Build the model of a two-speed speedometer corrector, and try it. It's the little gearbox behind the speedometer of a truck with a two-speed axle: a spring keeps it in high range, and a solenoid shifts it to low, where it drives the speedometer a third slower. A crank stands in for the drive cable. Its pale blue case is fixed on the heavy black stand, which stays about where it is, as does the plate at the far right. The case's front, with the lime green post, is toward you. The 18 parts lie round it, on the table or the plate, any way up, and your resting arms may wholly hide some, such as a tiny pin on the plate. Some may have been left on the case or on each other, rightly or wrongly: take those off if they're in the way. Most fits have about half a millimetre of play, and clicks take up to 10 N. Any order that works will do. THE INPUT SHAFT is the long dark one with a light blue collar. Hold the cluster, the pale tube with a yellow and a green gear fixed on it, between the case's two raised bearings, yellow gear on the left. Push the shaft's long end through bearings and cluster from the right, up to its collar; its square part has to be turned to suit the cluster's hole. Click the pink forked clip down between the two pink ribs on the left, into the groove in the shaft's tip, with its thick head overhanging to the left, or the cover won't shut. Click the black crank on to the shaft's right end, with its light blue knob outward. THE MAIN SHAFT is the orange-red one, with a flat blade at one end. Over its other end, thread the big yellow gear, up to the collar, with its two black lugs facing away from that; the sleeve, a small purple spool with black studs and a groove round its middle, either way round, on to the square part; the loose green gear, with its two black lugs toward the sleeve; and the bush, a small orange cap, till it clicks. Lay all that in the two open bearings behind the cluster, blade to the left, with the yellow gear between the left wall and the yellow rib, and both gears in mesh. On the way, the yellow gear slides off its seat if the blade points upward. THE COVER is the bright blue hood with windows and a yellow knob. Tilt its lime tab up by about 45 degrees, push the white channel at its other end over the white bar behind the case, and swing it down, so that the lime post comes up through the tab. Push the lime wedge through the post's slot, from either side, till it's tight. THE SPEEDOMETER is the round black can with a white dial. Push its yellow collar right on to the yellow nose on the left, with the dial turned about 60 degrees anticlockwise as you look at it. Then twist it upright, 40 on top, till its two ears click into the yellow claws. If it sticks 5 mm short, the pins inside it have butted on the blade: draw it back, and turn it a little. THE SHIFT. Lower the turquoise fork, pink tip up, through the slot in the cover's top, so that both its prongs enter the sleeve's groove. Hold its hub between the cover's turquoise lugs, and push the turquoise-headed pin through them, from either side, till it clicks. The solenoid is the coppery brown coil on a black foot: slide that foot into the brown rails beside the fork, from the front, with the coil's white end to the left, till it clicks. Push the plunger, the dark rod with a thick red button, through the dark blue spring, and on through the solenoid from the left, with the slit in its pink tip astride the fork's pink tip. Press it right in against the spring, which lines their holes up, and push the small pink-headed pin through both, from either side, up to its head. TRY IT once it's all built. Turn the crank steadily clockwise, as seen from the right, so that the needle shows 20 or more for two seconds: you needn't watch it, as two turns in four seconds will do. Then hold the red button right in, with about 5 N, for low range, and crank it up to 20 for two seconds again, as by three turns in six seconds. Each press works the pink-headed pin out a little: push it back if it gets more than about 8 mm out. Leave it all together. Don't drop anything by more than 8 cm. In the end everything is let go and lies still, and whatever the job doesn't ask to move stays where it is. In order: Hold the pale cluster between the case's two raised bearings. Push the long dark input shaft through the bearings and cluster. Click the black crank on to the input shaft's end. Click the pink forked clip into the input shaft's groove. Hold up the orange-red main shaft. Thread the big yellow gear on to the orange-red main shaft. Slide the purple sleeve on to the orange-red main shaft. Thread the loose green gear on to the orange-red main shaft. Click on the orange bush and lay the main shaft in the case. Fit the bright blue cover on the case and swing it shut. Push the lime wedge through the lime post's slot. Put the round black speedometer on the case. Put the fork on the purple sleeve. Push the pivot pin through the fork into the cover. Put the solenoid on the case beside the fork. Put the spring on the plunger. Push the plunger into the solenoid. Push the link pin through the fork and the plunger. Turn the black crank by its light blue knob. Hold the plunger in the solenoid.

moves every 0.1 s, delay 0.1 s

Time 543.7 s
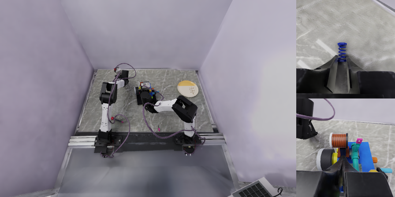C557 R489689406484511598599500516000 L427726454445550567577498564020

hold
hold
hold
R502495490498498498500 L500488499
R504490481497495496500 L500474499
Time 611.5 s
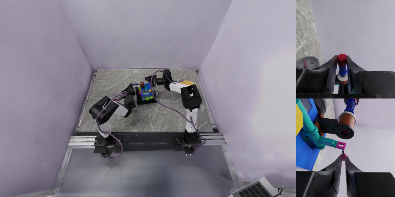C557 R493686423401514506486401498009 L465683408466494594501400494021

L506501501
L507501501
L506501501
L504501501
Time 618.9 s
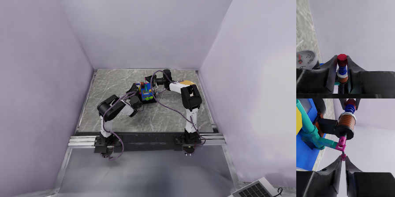C557 R493686423401514506486401498009 L471683408458492590503400492022

L490501497500495500490
L491501498500496500490
L491501498500496499490
L491501499500497499490
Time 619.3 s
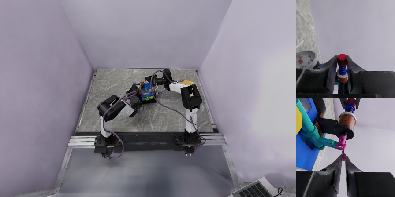C557 R493686423401514506486401498009 L470683408457491590503400492022

L492501499500497499490
L492501499500497499490
L492501499
L492501499
L494501499
L495500498
L495501498
L495501499
L496501499
L497500499
L498500500
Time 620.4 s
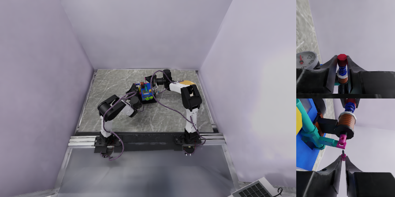C557 R493686423401514506486401498009 L470683407456492589503400492022

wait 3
L501500500
L503500501
L505500501
L507500501500501501490
L509500501
L511500501
L512499502500502501490
L513499503
L514499503
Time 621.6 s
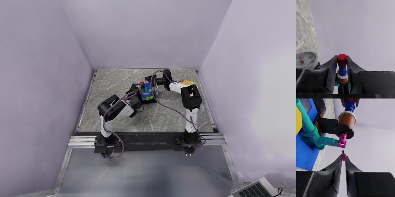C557 R493686423401514506486401498009 L469683407455492589502400492022

L516499503500503501490
L518499504500504501490
L519498504500504501490
L521498504500505502490
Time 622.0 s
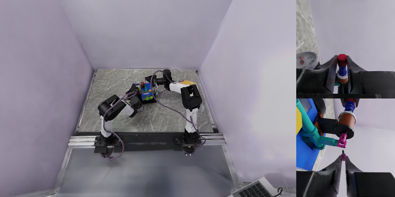C557 R493686423401514506486401498009 L469683407454492589502400492022

L521498504500505502490
L523498504500506502490
L525498505500506502490
L525498505500506502490
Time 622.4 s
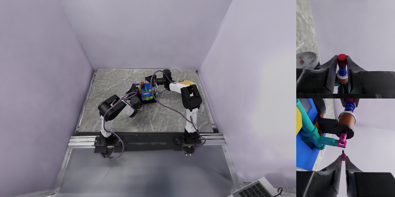C557 R493686423401514506486401498009 L469683407453492588502400492021

L524498505500506502490
L524498504500507502490
L524498504500508502490
L524498504500508502490
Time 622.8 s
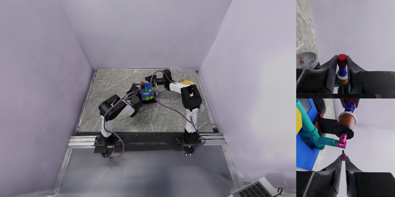C557 R493686423401514506486401498009 L469683407452492587502400492021

L524498503501508502490
L524498503501508502490
L524498503501508502490
L524498503500509502490
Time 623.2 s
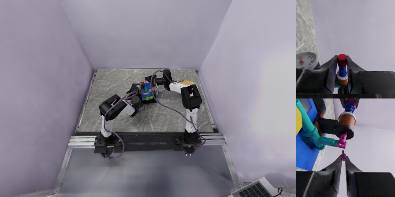C557 R493686423401514506486401498009 L469683407451492587501400492021

L524498503500509503490
L524498503500509503490
L523498502498510501490
L522498502497511500490
L521498501494512500490
L520498500493513500490
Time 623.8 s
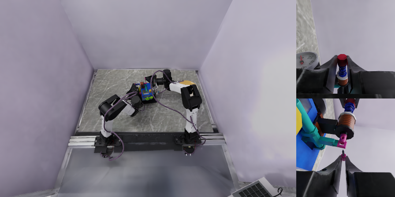C557 R493686423401514506486401498009 L469683407451494587501400494022

L523498500495513500490
L526498500497514499490
L529498500499514499490
L531497500499514500490
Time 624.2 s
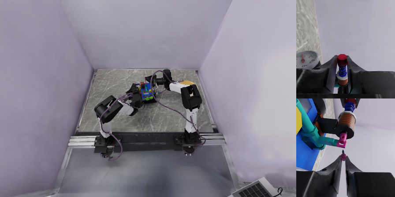C557 R493686423401514506486401498009 L469684407452498588499400497021

L533496501499515501490
L536496501499516501490
L538496501499516501490
L540496501499517501490
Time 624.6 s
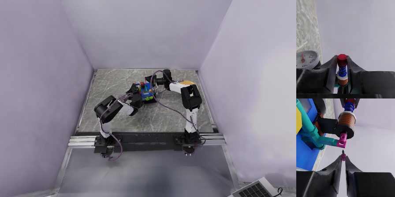C557 R493686423401514506486401498009 L469684407452498587499400497021

L543496500499518501490
L545495500500519501490
L545495500500518501490
L545495500500519500490
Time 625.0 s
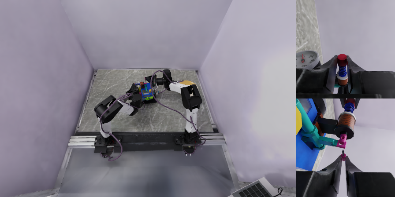C557 R493686423401514506486401498009 L469683408451498587499400498021

L545495500500519500490
L544496500500519500490
L545496500500519500490
L545496500500519500490
L544496500500519500490
L544496500500519500490
L544494500500519500490
L544493500501518499490
L543492499501518499490
L543490499502518498490
L542489499502518498490
L542488499503517497490
L542486498503517497490
L541485498504517496490
L541485498504517496490
L541485498504517496490
L541485499504517496490
L541485499504517496490
L541485499504517496490
L541485499504517496490
L541485499504517496490
L541485499504517496490
L540486499503517497490
L540486499503516498490
L539487499503516499490
L539488499502516499490
L538488499502515500490
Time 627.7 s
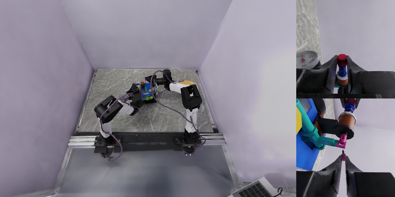C557 R493686423401514506486401498009 L469683407450498587500400498021

L538489500502515500490
L539489500502515501490
L540489500502515500490
L540489500502515500490
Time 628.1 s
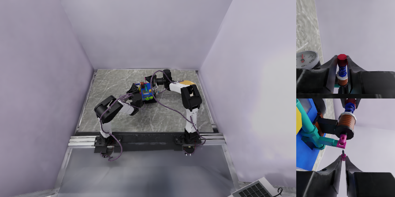C557 R493686423401514506486401498009 L470683407450498587501400499021

L541489500502515500490
L542489501502516500490
L542490501502515500490
L539490500502515499490
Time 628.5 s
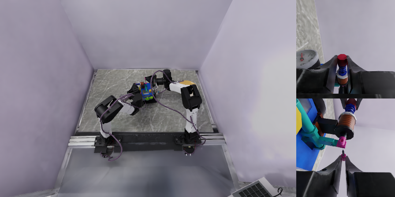C557 R493686423401514506486401498009 L471683408451498587503400500021

L537490500503515499490
L536490499503515498490
L535490499503515498490
L535490499503514498490
L534490499503514498490
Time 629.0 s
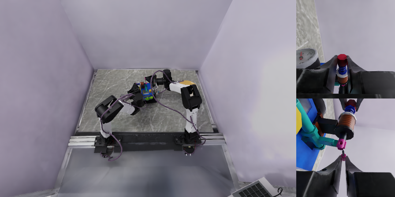C557 R493686423401514506486401498009 L472683408451498587503400500021

L534491499503514498490
L533491499503514498490
L532491499503514498490
L532491499503514498490
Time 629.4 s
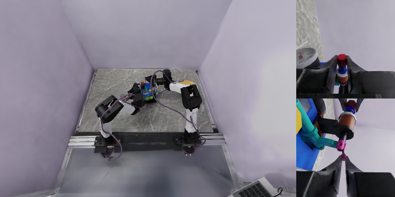C557 R493686423401514506486401498009 L473683408451498587503400500021

L532491499503514498490
R500500499 L532491499502514499490
R501501497 L531492499502514499490
R502501496 L531493500502513499490
R503501495 L530494500501513500490
R503501493 L530495500501513500490
R503501491 L529495500501513500490
R502498492 L528496500501513501490
R502494494 L527497501500512501490
R502491496 L527498501500512501490
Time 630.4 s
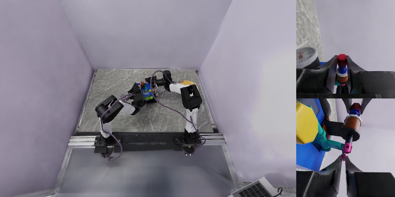C557 R494689422401515506485401500009 L473683408451498587503400500021

R502490496 L527499501500512502490
R501491496 L527499501500512502490
R501491496 L527499501500512502490
R501491496 L527498501500512501490
R501494498 L527499501500512501490
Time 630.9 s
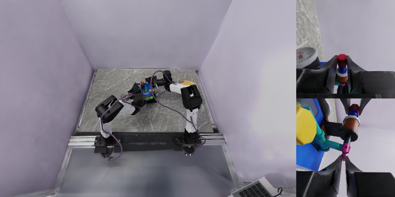C557 R494687421401514506486401498009 L473683408451498587504400500022

L526499501500512501490
R500502500 L526499501500512501490
R500504500 L526499501500512501490
R500504500 L526499501500512501490
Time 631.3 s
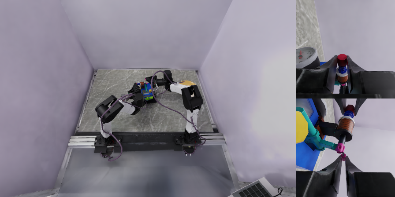C557 R494686421401514506486401497009 L473683408451498587504400500022

R500503500 L526498501500512501490
R500503500 L526499501500512501490
R500503500 L526499501500512502490
R500503500 L526499501500512501490
R500503500 L526499501500512501490
R500502501 L526499501500512501490
R500502501 L526499501500512501490
R500502501 L526499501500512501490
R500502500 L526498501500512501490
R500502500 L526499501500512501490
L526499501500512501490
R500502500 L526499501500512501490
L526499501500512501490
R500502500 L526499501500512501490
L526499501500512501490
L526499501500512501490
L526499501500512501490
R500502500 L526499501500512501490
R500503500 L526499501500512501490
R500504500 L526499501500512501490
R500505500 L526499501500512501490
R500505500 L526499501500512501490
R500505500 L526499501500512501490
R500504500 L526499501500512501490
R500504500 L526499501500512501490
R500504500 L526499501500512501490
R500503500 L526499501500512501490
L526499501500512501490
L526499501500512501490
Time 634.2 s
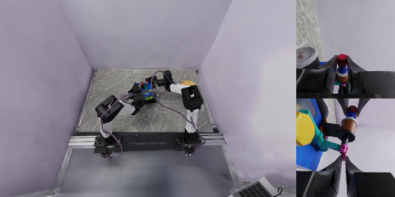C557 R494687420401514506486401498009 L473683408451498587504400500022

L526499501500512501490
L526499501500512501490
L526499501500512501490
L526499501500512501490
